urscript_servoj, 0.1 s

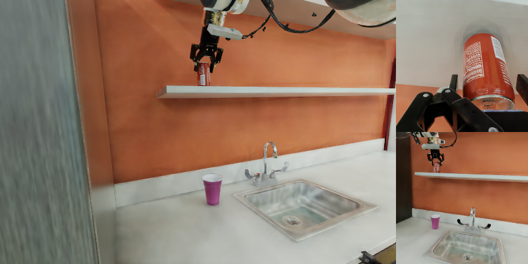R joints 3 19 8 -61 -3 104 -1, 725 110 582, 41 6 -91, -15 99 0, 74. Camera -47 463 438, 92 -38 -14, -39 -92 -3
servoj([0.0483, 0.3258, 0.1416, -1.0613, -0.0609, 1.8194, -0.0149])
rq_move(40)

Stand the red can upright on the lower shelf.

servoj([0.0448, 0.3000, 0.1419, -1.0948, -0.0566, 1.8265, -0.0159])
rq_move(0)
